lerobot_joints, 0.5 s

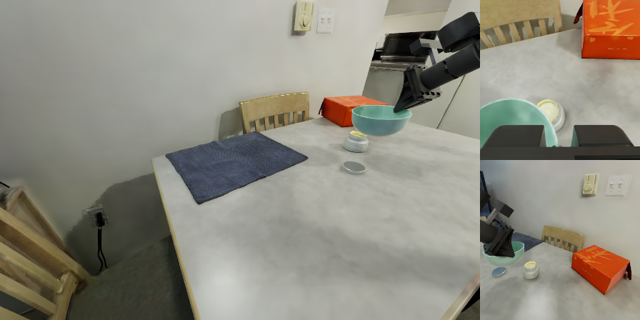R joints -11 102 81 -19 -1 7, 476 -81 170, 76 -13 -64, -24 -97 -10, 3. Camera 183 636 351, 76 -40 -51, -48 -88 -3
{"j1.pos": -10.6, "j2.pos": 101.5, "j3.pos": 80.8, "j4.pos": -19.1, "j5.pos": -1.0, "j6.pos": 6.6, "grip.pos": 4}

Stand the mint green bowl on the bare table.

{"j1.pos": -18.6, "j2.pos": 93.1, "j3.pos": 68.4, "j4.pos": -12.6, "j5.pos": -3.3, "j6.pos": 5.9, "grip.pos": 0}
